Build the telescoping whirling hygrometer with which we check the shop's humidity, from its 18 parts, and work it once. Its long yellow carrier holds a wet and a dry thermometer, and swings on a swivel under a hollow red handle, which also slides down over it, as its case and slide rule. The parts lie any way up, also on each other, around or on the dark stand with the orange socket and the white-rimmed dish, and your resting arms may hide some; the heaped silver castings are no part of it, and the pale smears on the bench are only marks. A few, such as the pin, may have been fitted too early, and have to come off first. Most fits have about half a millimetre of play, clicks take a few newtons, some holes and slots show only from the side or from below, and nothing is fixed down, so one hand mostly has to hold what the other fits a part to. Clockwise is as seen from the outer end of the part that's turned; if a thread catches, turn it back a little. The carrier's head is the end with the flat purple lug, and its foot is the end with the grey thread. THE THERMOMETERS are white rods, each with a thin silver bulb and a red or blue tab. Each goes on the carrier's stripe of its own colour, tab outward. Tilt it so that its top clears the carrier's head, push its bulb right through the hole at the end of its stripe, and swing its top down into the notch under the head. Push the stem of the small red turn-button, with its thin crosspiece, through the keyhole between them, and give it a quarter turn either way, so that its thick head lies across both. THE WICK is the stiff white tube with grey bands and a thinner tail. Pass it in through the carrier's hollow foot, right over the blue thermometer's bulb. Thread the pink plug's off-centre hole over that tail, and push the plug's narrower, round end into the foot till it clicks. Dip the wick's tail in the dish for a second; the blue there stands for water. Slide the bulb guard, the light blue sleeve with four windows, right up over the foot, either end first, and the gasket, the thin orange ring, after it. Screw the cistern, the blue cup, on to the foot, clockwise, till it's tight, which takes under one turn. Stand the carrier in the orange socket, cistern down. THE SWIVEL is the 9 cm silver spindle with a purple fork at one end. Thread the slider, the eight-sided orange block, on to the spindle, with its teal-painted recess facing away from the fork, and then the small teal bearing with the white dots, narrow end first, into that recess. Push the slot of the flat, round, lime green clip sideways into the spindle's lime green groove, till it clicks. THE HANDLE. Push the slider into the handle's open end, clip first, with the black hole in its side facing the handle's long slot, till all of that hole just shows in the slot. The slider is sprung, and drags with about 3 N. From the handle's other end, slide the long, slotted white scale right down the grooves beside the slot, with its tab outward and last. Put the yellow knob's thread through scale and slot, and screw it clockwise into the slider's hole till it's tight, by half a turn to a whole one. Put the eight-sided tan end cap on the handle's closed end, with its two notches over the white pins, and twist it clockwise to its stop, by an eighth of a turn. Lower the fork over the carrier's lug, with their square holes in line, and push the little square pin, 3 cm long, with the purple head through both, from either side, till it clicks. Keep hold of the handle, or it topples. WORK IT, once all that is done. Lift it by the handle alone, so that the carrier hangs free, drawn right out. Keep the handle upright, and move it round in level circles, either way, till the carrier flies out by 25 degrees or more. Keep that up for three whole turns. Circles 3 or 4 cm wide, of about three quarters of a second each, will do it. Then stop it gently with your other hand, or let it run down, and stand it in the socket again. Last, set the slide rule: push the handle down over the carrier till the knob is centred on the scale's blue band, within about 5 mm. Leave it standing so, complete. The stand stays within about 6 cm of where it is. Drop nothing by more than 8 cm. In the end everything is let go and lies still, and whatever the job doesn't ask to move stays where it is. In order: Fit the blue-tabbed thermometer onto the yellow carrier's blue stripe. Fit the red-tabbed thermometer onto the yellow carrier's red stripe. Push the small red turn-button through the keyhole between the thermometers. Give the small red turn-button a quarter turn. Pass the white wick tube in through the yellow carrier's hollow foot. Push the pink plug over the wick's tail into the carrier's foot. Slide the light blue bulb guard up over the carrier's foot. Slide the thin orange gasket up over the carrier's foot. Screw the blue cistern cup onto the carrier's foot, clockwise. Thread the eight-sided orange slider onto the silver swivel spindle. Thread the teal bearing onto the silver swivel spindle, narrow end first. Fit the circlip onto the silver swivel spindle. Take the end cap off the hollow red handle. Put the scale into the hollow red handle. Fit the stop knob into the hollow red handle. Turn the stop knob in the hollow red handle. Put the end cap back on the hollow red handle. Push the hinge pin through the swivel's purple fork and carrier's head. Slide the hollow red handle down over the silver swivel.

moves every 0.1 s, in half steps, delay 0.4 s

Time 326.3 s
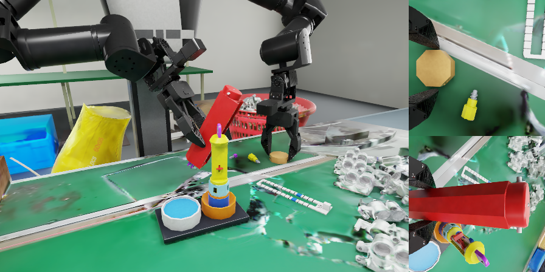C520 R502559393554579470460493409047e390495386 L560591435501600501425500566067e582476490

hold
L500488500
L500476500
L504456488496490500500
L505442478492480503500
L508452466489470504489
L509468460487466503489
L509480455487462503491
L506484452487462503500e497506496
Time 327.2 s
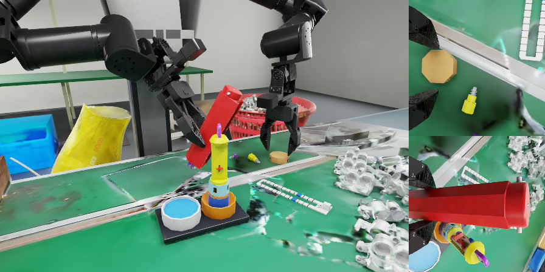C520 R502559393554579470460493409047e390495386 L559584434499600499421500561067e583475491

L505490446488462501485e497510487
L506494443489462499486
L504498435490462502480
L503502437490462502486
L505504433491460500491
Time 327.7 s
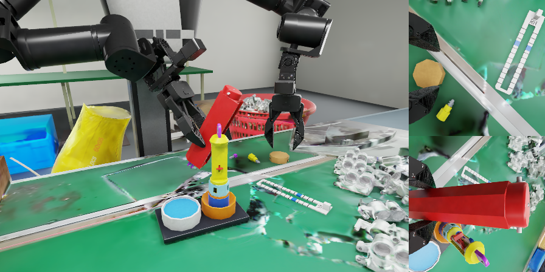C520 R502559393554579470460493409047e390495386 L560578424500599488405503531053e582476492

L503508432492460498500
L503510428492462498493
L499512430491462500493
L505512428491462500495
L506512429491462500500
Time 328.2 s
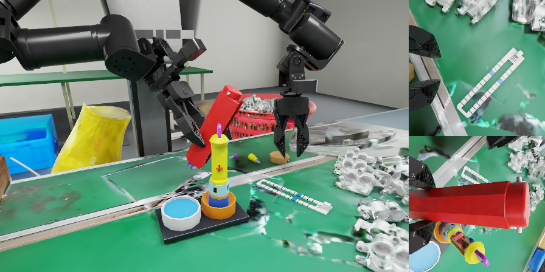C520 R502559393554579470460493409047e390495386 L562578407507598480400506496033e578484486

L507510428491462500500
L508508426491462500500
L505506455496478500500
L505504462496480500500
L514502458496476500500
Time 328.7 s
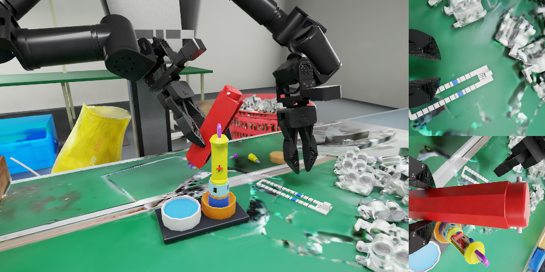C520 R502559393554579470460493409047e390495386 L564581390515596477408505462027e571492478

L507502454495478502500
L505500471496486500500
L506500479497488501500
L509502478497488501500
L507500477497488501500
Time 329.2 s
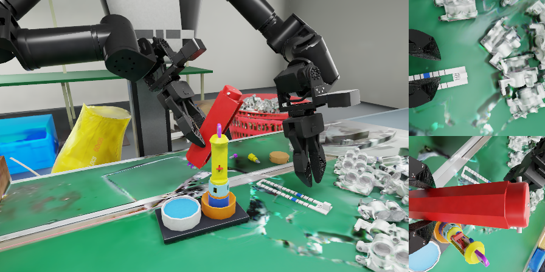C520 R502559393554579470460493409047e390495386 L566582379520595476418503443027e566497471

L505500480498490499500
L505500482498492499500
L504500484497494501500
L505498487497492501500
L505498487498492499500
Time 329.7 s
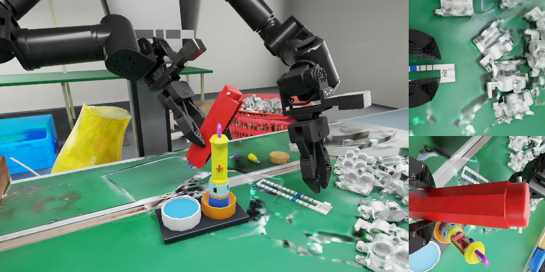C520 R502559393554579470460493409047e390495386 L567582374523595477424502435027e563499467

L505500487498494499500
L503500490
L503500495
L500498496
L500498496
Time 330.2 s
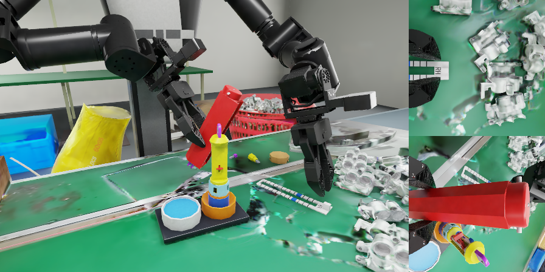C520 R502559393554579470460493409047e390495386 L568582371524594477428501431027e562499465

L500498496
L500498496
hold
hold
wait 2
L502514496
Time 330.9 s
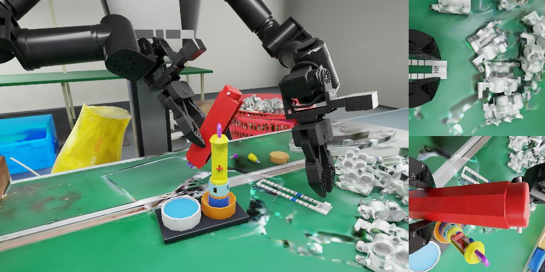C520 R502559393554579470460493409047e390495386 L568582371524594476428501430027e561500465

L503524495
L501526498499500502500
L501520498
L504516502
L500514500
L500514500
L500512500
L500512500
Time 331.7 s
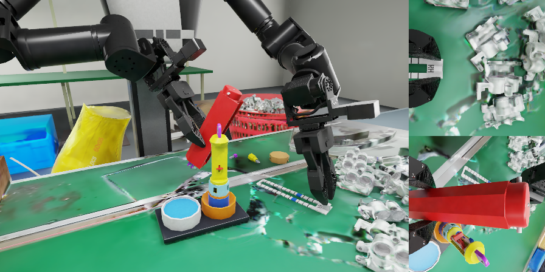C520 R502559393554579470460493409047e390495386 L569587369523594475429499430027e560500463

L501512498
L500510500
L499504502502500501491
L499502502500500500491
L497500501500500500493
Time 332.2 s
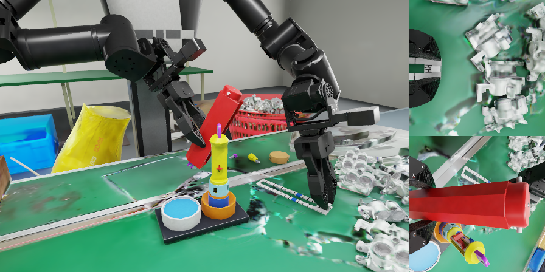C520 R502559393554579470460493409047e390495386 L570590369523594475429499430027e559500462

hold
hold
hold
hold
L499502502500500500482
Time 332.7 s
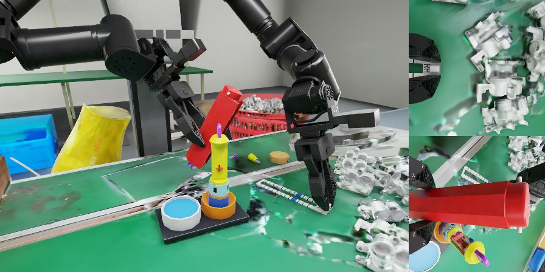C520 R502559393554579470460493409047e390495386 L570590369523594475429499430018e559500462

L499502502500500500482
L502500501500500500489
L502500501500500500491
L502500501500500500491
L502500501500500500491
hold
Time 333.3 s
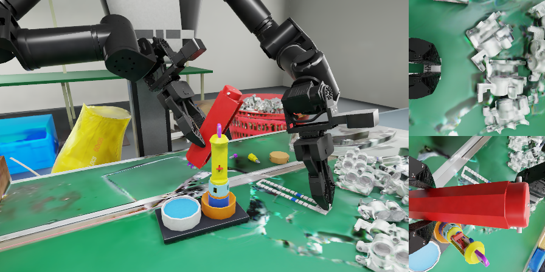C520 R502559393554579470460493409047e389495386 L569591369523594475429499430009e559500462

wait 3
R513498506503494486490
R525496513505490473490
R507504513504494484490
R508504515506494483490
R521498515507492472490
R508506511504494484490
R506510514505494485490
R522498513507490472490
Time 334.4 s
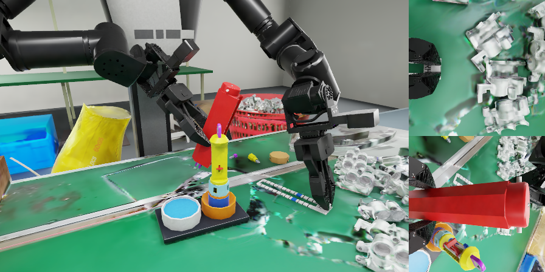C520 R507557395568569476465502406047e383494388 L570591369523594475429499430009e559500462

R507508508504494484490
R506512510504496484490e486512524
R522498513505492471490e488520532
R511508510506494483490
R511508510506494483490
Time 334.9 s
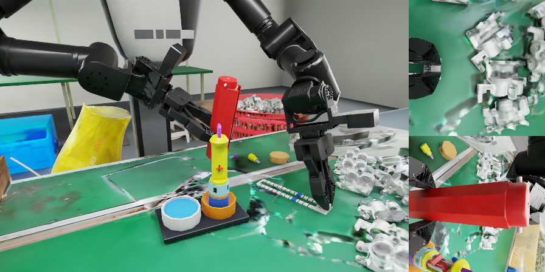C520 R511558397582555484473512405047e377495392 L570591369523594475429499430010e559500462

R525494513505492471490
R512506511505494482490
R510508512505494485490
R519498512505494478490
R517504511504494479490
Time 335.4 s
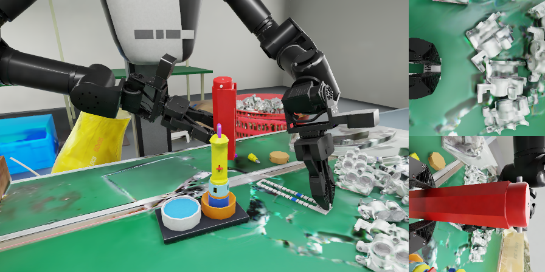C520 R516555400593535492483522404047e376498397 L570591369523594475429499430010e559500462

R515506510505494482490
R516500508505494482490
R515500510504496484490
R513502506505496487490
R512502508504496488490
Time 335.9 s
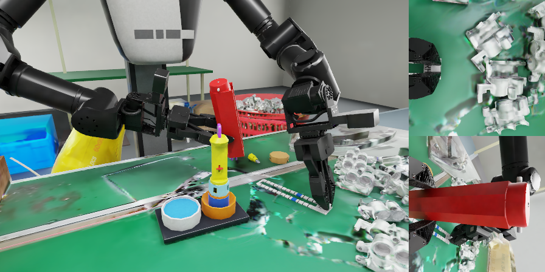C520 R520556402598519499493527404047e380503402 L570591369523594475429499430010e559500462

R512500504502496487490
R510500507502496487490
R509502504503498490490e521518526
R509502504503498490490
R509498504504498488490
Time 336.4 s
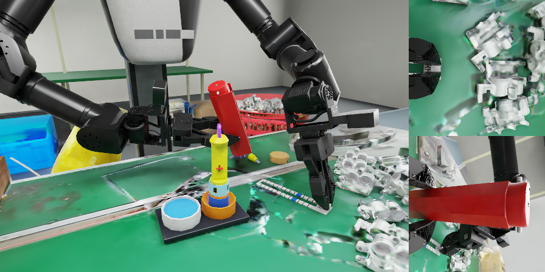C520 R522555404600507503501530405047e385508405 L570591369523594475429499430010e559500462

R505500503503498495490
R507500504503498495490
R509498504503498490490
R511498505503498490490
R508502506503498490490
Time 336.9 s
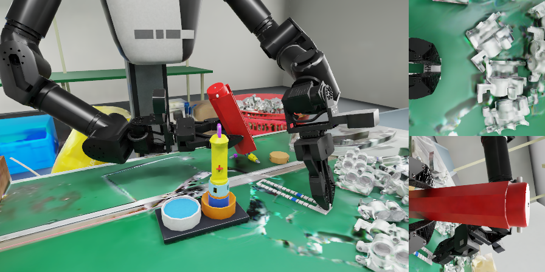C520 R524555405600498506506532405047e392512410 L570591369523594475429499430010e559500462

R508498502501498489490
R509502504502498492490
R509500504503498490490
R507498504503498495490
R504502502
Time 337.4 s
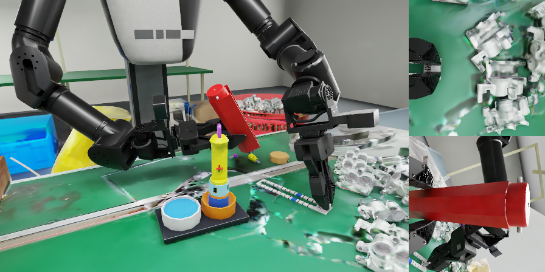C520 R526555406599489509512532406047e397514413 L570591369523594475429499430010e559500462

hold
hold
L499470502497506501491
L497440505496510503491
L503432508488520505491
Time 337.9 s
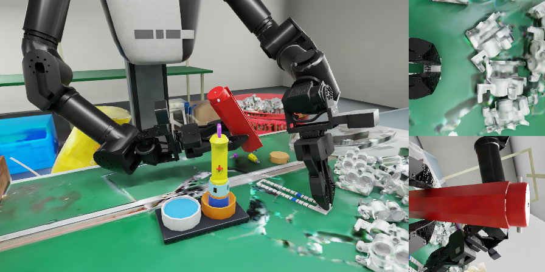C520 R527555407598485510514533407047e401515415 L570591369523594475429499430010e560500463

L500440513483530507491
L502448523485532508491
L497448519484532510491
L495446513484530510491
L494444513485530508491
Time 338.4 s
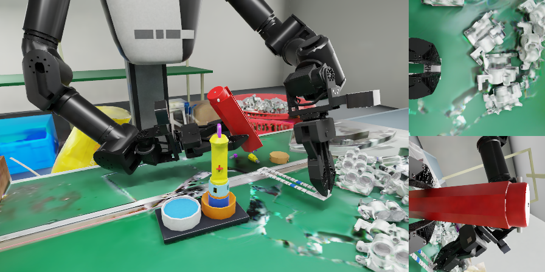C520 R527555407598485510514533407047e401515415 L568579371514593466419491442010e566496470

L489442508485532508491
L487440507484532510491
L484434501482530509491
L483432498482530509491
L476430495484530510491
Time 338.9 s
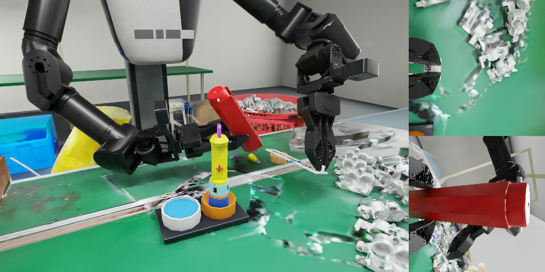C520 R527555407598485510514533407047e401515415 L564567374494588453409476467010e576488480

L475428492484530510491
L466424487481530511491
L464424486481530511491
L458422486483530512491
L456422485484530510491
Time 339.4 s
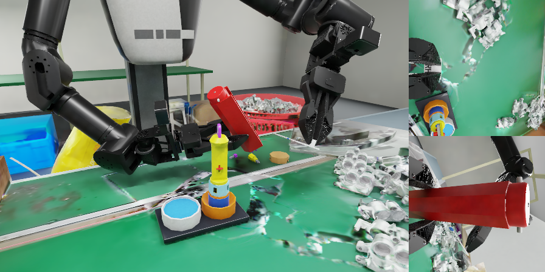C520 R527555407598485510514533407047e401515415 L557551374469578446407463499010e581479485

L448420483481530511491
L444418483480530512491
L437418482482532513491
L434418480483532512491
L430420483480530512491
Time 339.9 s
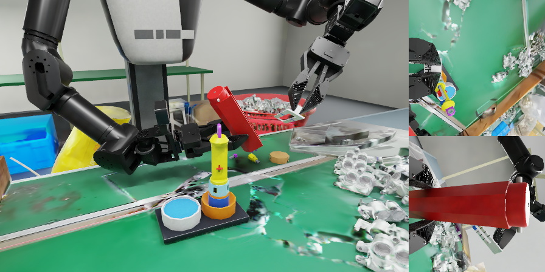C520 R527555407598485510514533407047e401515415 L544529371443563447418454534010e583474483

L428422486480530512491
L426424492482532513491
L421420492482532513491
L424426495483530512491
L424428500480530512491
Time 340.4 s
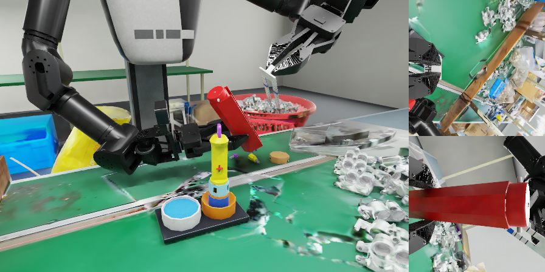C520 R527555407598485510514533407047e401515415 L526509369422547458438453562010e583473475

L422434508480532512491
L421438514483532512491
L425446516483530512491
L428452518483528512491
L453482514490518506491
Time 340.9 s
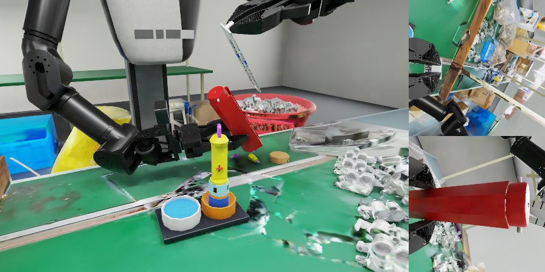C520 R527555407598485510514533407047e401515415 L507490370408531477465458584010e580474465

L476504508495508502491
L490514506
L490512506
L491512504
L495510502
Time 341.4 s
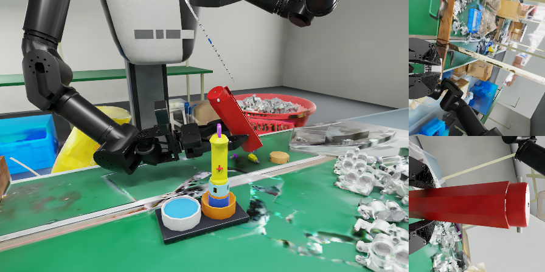C520 R527555407598485510514533407047e401515415 L493482374403523492484466593010e577475458

L496512503498502499491
L496510503
L495508502
L496504500
hold
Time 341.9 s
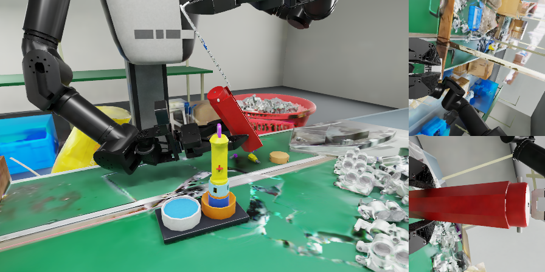C520 R527555407598485510514533407047e401515415 L491484375403523493486466593010e577477459

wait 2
L497508501499500502491
L496516507
L499520511500502500491
L504516509
L504510506
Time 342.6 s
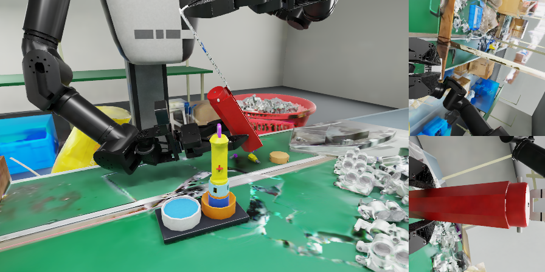C520 R527555407598485510514533407047e401515415 L490486376403522494486467593010e577478460

L504510504
L506508505
L507508504
L507510504
L507510504
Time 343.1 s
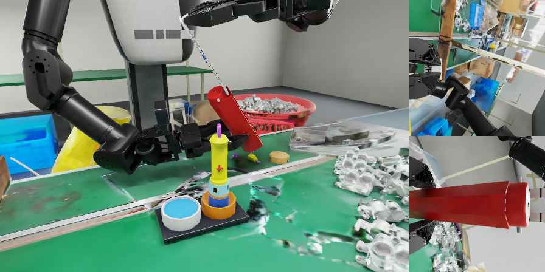C520 R527555407598485510514533407047e401515415 L490489378403522494487467593010e577479462

L509510504
L508508502
L504504500
L503502499
hold
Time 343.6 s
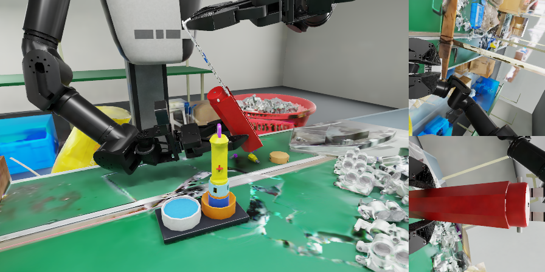C520 R527555407598485510514533407047e401515415 L492491379403522495487467593010e577479463

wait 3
L514520507
L528540516
L533552519
L532552521
L529550522
L529550522
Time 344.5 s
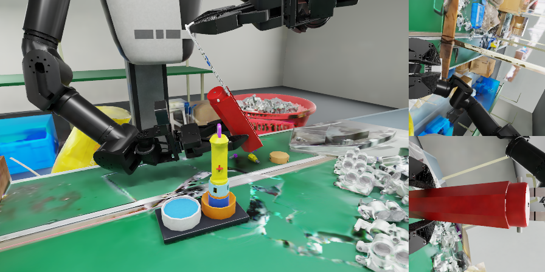C520 R527555407598485510514533407047e401515415 L495495380403522495488467594010e578480466

L529550522
L531550522
L531550522
L529550522
L530548520
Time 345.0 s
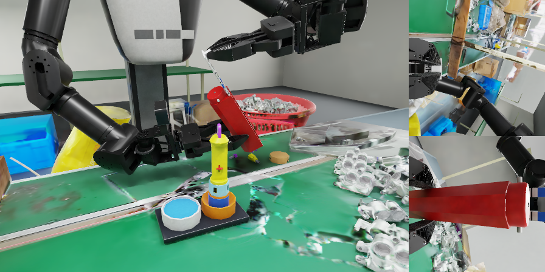C520 R527555407598485510514533407047e401515415 L502507386403522495487467594010e578482473

L527542518
L519530512
L515526510
L513522509
L512520508
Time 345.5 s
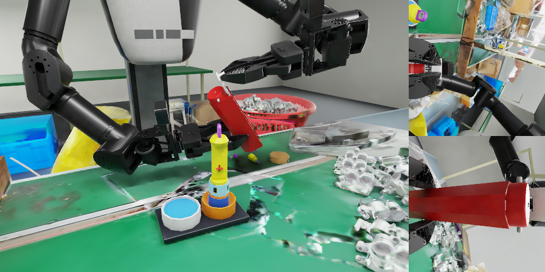C520 R527555407598485510514533407047e401515415 L510519391403522495487467594010e578483478

L510516507
L508514506
L507512504
L505508503
L504508502
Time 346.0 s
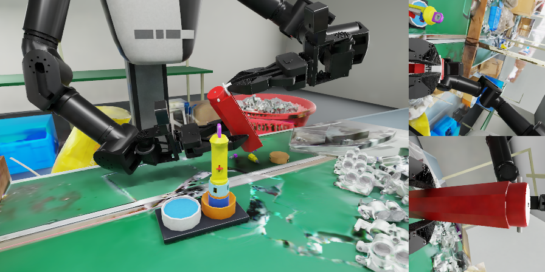C520 R527555407598485510514533407047e401515415 L513524393403522495487467593009e578484480

L505510503
L504508502
L502504501
L502504501
L500504500
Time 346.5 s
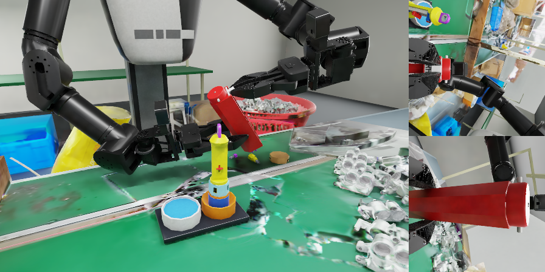C520 R527555407598485510514533407047e401515415 L515526394403522495487467593010e577485480

L500504500
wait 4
L501504498500498500514
L500504500500498500507
L502502501500500500505
R501504503 L500494500
R501504503 L499494497
L498496499
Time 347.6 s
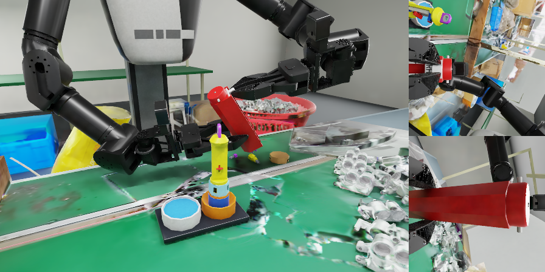C520 R527554407598485510514533407047e401515415 L515527395403522494487467593013e577485480

hold
L500496500
L521492502
L544490502
L563504503496484500500
L568518507492472503500
L566536520494466504505
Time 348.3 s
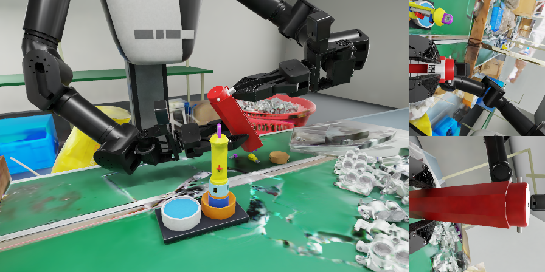C520 R527554407598485509514533407047e401515415 L516527395402521495488467594016e578484482

L560540519493462505505
L554546527494462504507
L549550531495462502500
L542552537497462501500
L535556542499462502500
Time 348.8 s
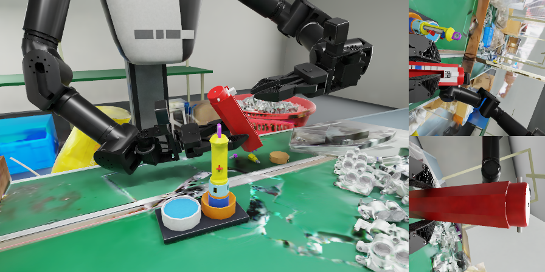C520 R527554407598485510514533407047e401515415 L529529396405517475471473592018e579482490

L526556547500464500505
L523558547503464499500
L518556549504462497500
L508558551504462497500
L500556554505466498505
